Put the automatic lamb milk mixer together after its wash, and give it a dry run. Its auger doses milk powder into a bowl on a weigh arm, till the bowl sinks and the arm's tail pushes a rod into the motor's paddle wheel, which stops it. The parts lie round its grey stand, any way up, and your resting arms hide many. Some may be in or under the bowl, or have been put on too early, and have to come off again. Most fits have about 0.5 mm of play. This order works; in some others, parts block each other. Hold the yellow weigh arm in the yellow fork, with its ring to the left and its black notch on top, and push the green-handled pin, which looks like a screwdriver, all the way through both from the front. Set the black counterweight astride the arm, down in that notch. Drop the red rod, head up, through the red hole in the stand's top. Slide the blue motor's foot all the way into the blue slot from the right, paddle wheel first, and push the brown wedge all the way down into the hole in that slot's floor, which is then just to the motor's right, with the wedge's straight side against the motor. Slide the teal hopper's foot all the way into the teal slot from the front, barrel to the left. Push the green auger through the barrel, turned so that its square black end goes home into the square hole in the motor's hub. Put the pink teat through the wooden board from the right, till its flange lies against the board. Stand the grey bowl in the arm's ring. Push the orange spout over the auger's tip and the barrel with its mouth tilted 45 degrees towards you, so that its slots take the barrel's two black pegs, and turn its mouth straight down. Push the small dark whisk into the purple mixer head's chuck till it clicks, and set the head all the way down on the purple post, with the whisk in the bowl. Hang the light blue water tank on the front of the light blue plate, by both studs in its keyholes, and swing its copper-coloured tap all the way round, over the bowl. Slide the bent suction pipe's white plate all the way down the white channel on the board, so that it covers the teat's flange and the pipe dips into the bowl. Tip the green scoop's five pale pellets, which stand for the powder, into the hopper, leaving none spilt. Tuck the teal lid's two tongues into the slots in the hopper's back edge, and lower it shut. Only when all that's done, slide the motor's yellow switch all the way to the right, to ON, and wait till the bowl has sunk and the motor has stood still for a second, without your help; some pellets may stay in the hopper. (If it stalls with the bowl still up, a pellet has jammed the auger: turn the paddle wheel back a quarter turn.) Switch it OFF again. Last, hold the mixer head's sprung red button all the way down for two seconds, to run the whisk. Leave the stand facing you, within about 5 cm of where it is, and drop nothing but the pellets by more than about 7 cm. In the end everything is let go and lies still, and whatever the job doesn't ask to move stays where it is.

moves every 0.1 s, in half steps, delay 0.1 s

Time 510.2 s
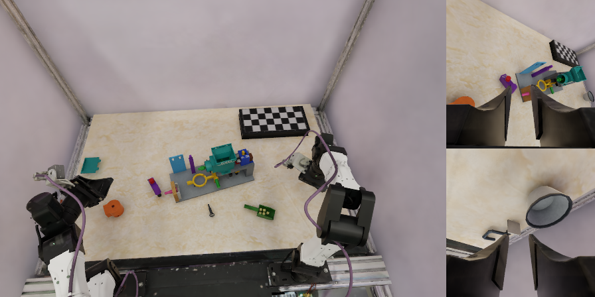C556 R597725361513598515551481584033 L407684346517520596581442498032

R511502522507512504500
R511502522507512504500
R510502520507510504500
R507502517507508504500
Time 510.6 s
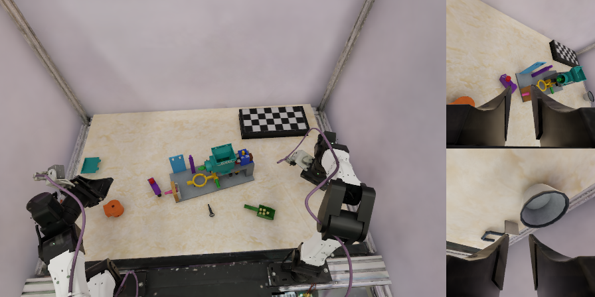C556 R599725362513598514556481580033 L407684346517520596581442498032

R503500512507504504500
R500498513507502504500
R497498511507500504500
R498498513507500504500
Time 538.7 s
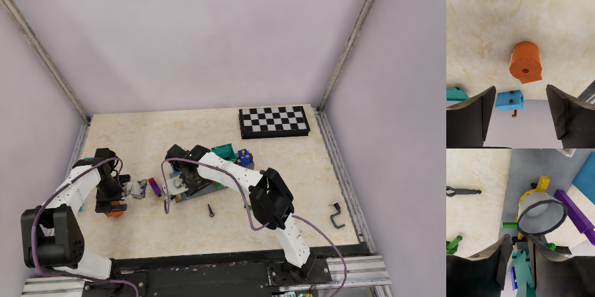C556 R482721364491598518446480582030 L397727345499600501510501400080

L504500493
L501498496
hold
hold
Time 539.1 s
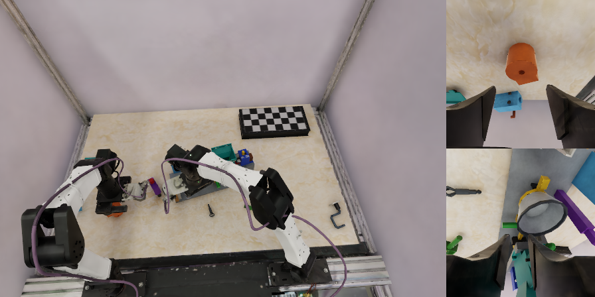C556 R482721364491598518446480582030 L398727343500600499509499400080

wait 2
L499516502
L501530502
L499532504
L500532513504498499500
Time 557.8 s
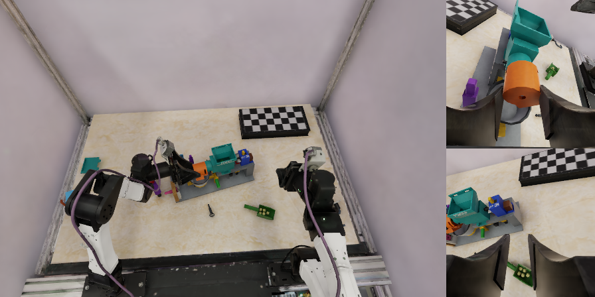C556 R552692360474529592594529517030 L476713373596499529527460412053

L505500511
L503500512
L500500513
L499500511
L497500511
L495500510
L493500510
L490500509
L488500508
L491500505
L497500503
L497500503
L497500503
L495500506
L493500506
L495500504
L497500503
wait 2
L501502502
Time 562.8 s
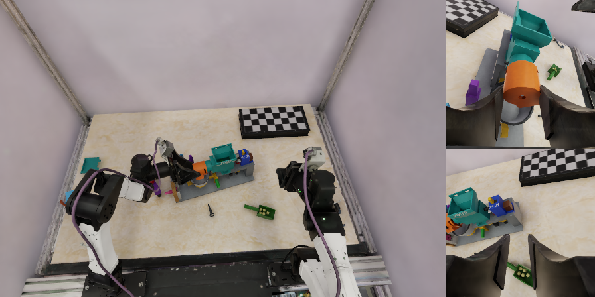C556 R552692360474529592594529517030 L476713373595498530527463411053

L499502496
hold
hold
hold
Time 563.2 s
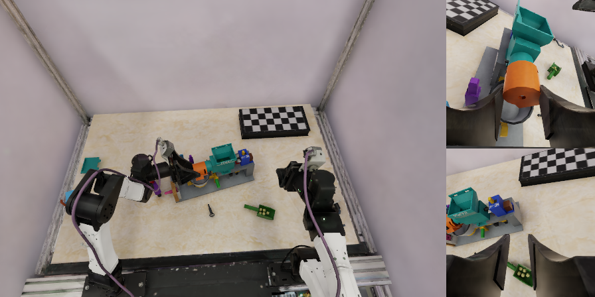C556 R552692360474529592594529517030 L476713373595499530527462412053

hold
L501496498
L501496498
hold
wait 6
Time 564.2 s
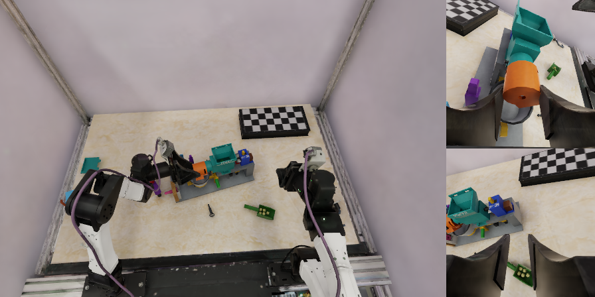C556 R552692360474529592594529517030 L476713373595499530527462412053

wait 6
L502500501
hold
L505500503
L505500503
L505500503
L507500504
L509500504
L509500504
L511500503
L512500505
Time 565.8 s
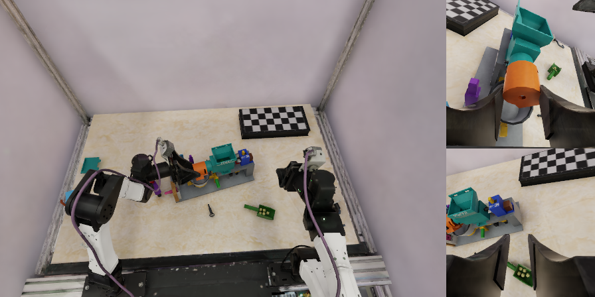C556 R552692360474529592594529517030 L476713373595499530528462412053

L512500505
L514500506
L519500507
L521500508
L526500509
L500500500
hold
L499500498
hold
L498500501
L494500502
L495498504
L493498504
L497498503
L497498503
L497498505
L500498506
L500498506
L498498507
L500498506
L498498507
L500498506
L500498506
L500498506
hold
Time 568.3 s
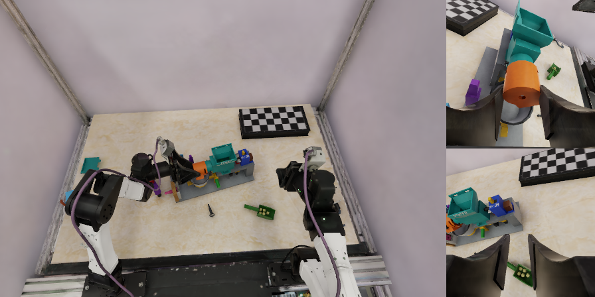C556 R552692360474529592594529517030 L476713374595499530527462412053

hold
hold
hold
hold
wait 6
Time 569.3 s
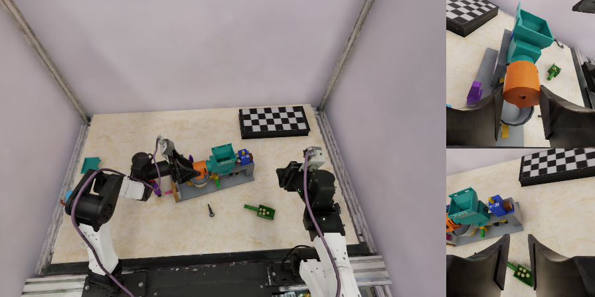C556 R552692360474529592594529517030 L476713374596499530527462412053

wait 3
L502500499500502500490
L504500499
L504500499
L504500499
L506502498
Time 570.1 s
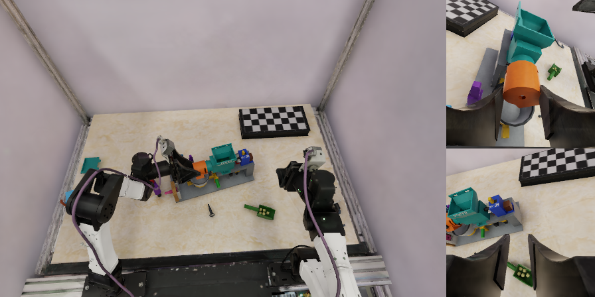C556 R552692360474529592594529517030 L476713374596499529527462411053

L506502500
L506502500
L506502500
L510500499
L512500499
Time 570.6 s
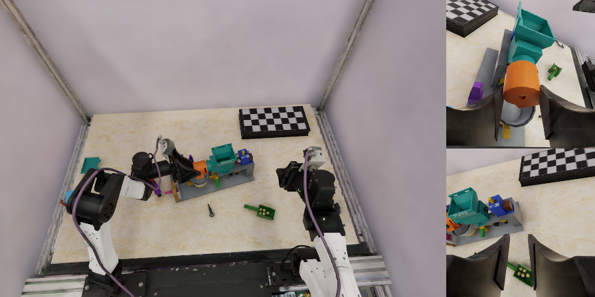C556 R552692360474529592594529517030 L477713374596499529526462411053

L515500500
L516500504
L520500505
L523500506
L525500507
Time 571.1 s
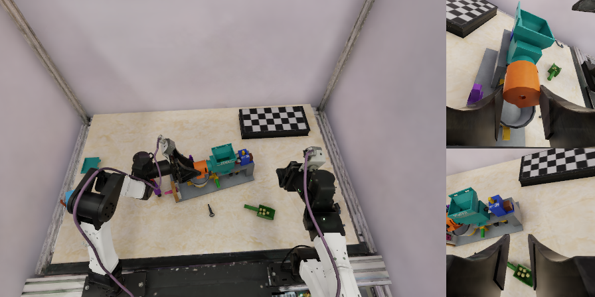C556 R552692360474529592594529517030 L477713375596499528525462411053

L525500507
L521500506
L516500504496496501490
L511500503
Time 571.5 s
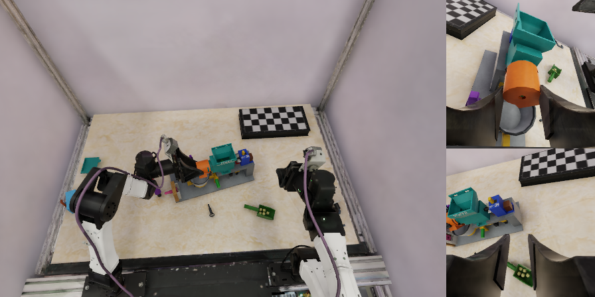C556 R552692360474529592594529517030 L479713375596499528525463411053

L511502503
L511500503
L511500503
L509500502
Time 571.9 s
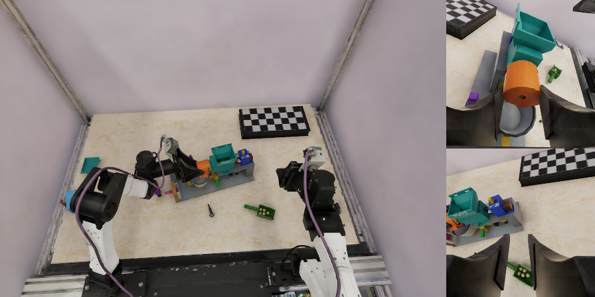C556 R552692360474529592594529517030 L480713375596499528526462411053

L504500501
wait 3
L500500500507498502490
L502500499514498504490
L502500499521498506490
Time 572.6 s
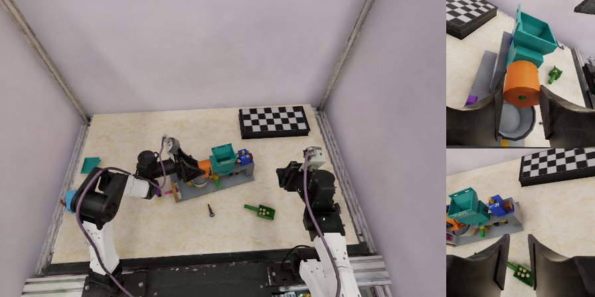C556 R552692360474529592594529517030 L481713375596499529526462411053

L502500499526498509490
L502500499530498510490
L502500499534496511490
L502500499536496510490
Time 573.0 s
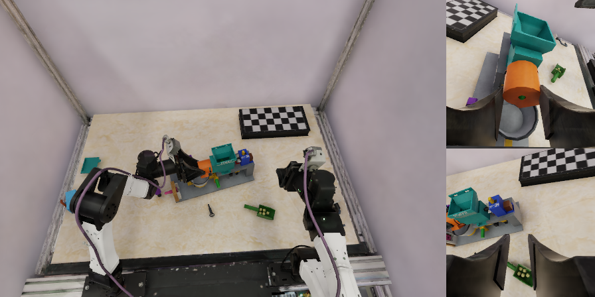C556 R552692360474529592594529517030 L481713375596500528526469409053

L502502499536496510490
L502500499536496510490
L502500499536496510490
L502500499536496510490
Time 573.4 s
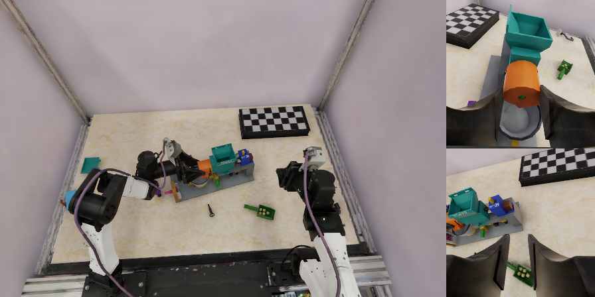C556 R552692360474529592594529517030 L481713375596500527527482405053

L502502499536496510490
L502500499538496510490
L502502499538496510490
L502502499541494511490
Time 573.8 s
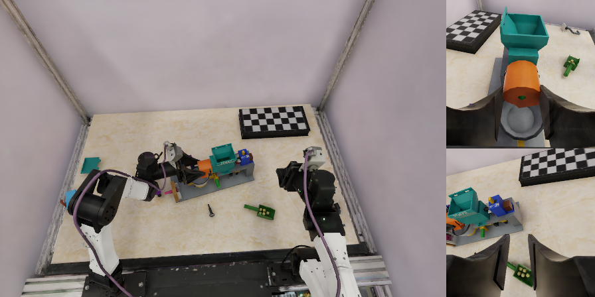C556 R552692360474529592594529517030 L481713375596500527527494404053

L502500499541494511490
L502500499539494512490
L502500499538496510490
L502500499536496510490
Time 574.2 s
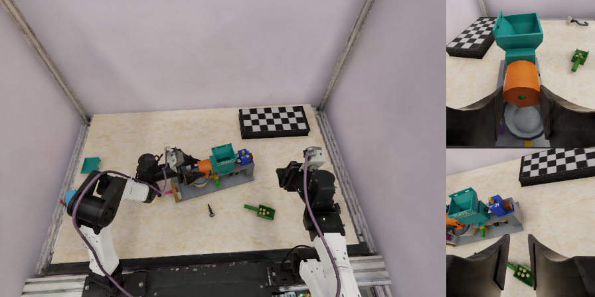C556 R552692360474529592594529517030 L481713375596500528527509404053

L502500499536496510490
L502500499536496510490
L502502499536496510490
L502502499538496510490
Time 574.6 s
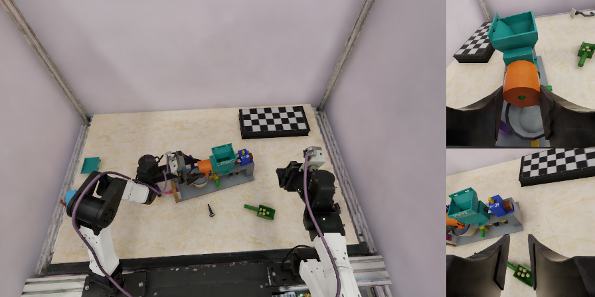C556 R552692360474529592594529517030 L481713374596501527527522406053

L502502499538496510490
L500500500529496508490
L500500500522496504490
L500500500516496504490
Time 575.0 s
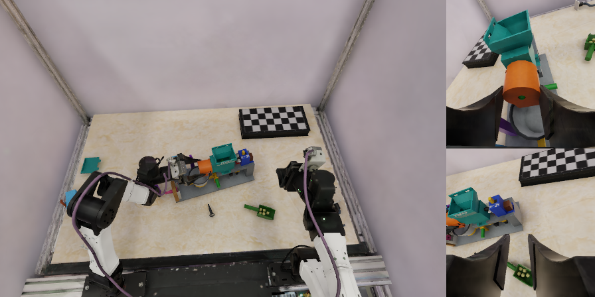C556 R552692360474529592594529517030 L481713374596501527525534409053

L500500500513496502490
L500500500511496501490
L500500500509494502490
L498498501504498501518
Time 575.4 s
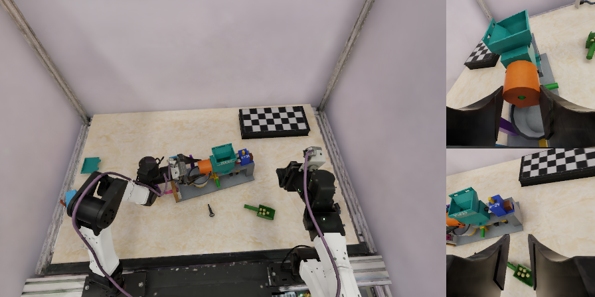C556 R552692360474529592594529517030 L481713374596501527525536410053

L498496501500500500518
L498498501500500500517
L497496497
L499492496
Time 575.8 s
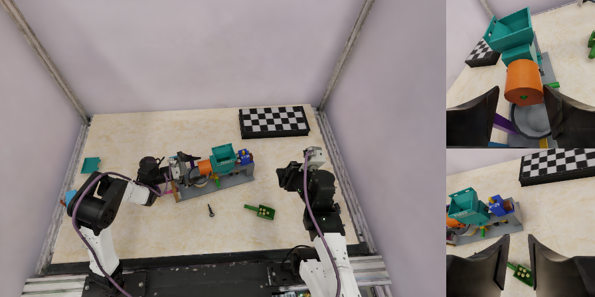C556 R552692360474529592594529517030 L481713375596502529527535410070

L498492494
L498492494504504499500
L499490496504504499500
L499492496
L499492496
L499492496
L499492498
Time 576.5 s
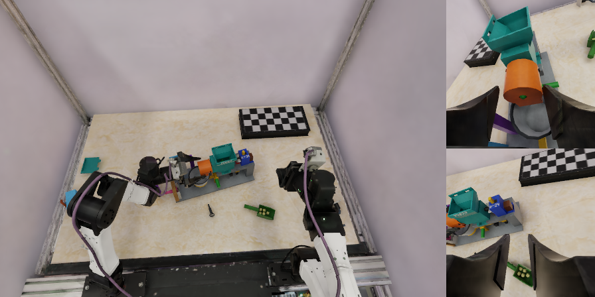C556 R552692360474529592594529517030 L481713375596502528526535410070

L499492498
L500492500
L500494500
hold
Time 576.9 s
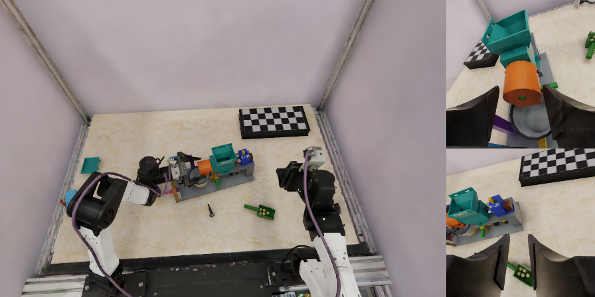C556 R552692360474529592594529517030 L481713374596501527525536410070

hold
L498502501
L496502499
L495502497
L495502497
L491504496
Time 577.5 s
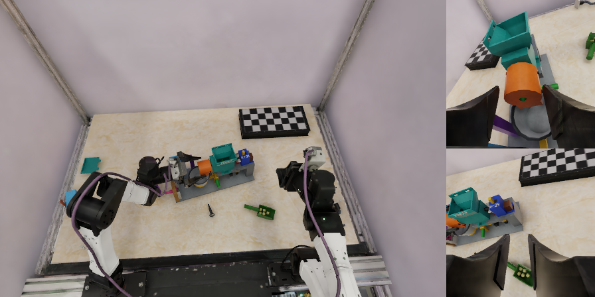C556 R552692360474529592594529517030 L481712374596500527525536410070

L488506495
L484506494
L481508493
L479510492
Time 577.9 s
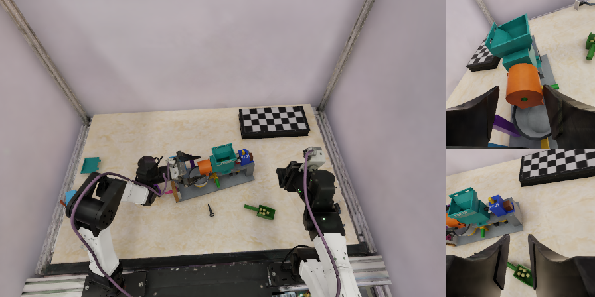C556 R552692360474529592594529517030 L481711374596500526525537411070

L478514488
L475518486
L475518486494500502500
L475516486
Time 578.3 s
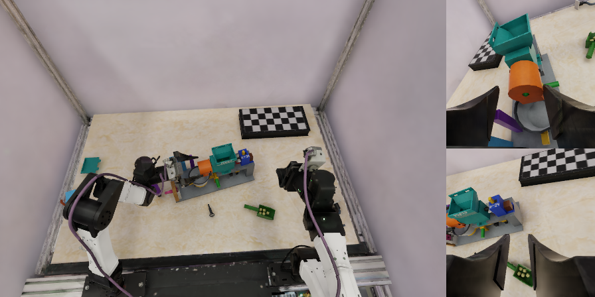C556 R552692360474529592594529517030 L478710374596500527525538411070

L475514486
L475514486
L477516486
L482516487494500502500
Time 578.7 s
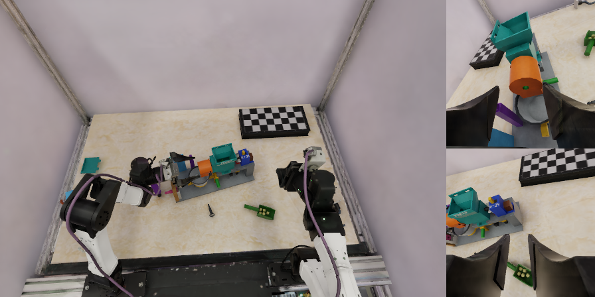C556 R552692360474529592594529517030 L475710373596499527525538411070

L488518489494500502500
L491518490494500502500
L493518492494498502500
L493518492492498502500
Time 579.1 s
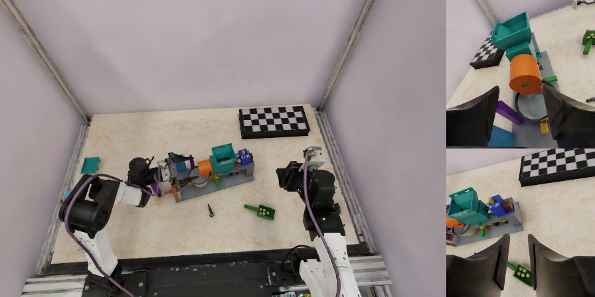C556 R552692360474529592594529517030 L475710372597499526524539411070

L491518492492498502500
L493516496494498502500
L496512499
L498508499
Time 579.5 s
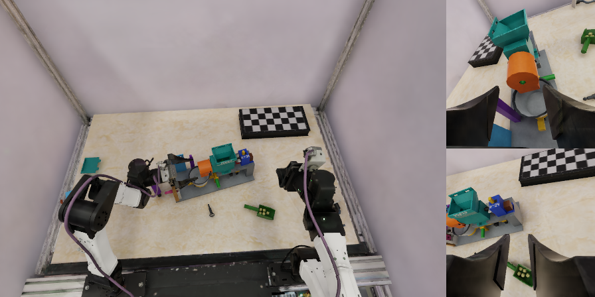C556 R552692360474529592594529517030 L474711372596500526524537411070

L500508500
L500506500
L500506500
L500504500
L500504500
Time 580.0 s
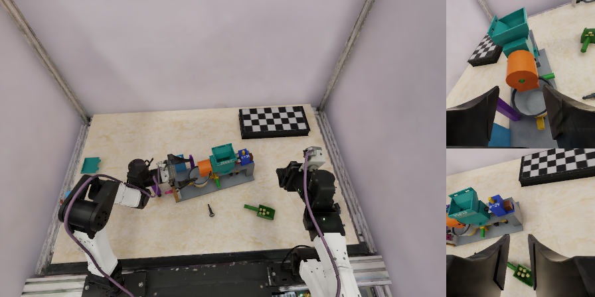C556 R552692360474529592594529517030 L474712371596500526525537410070

hold
hold
hold
hold
L482488497494498508521
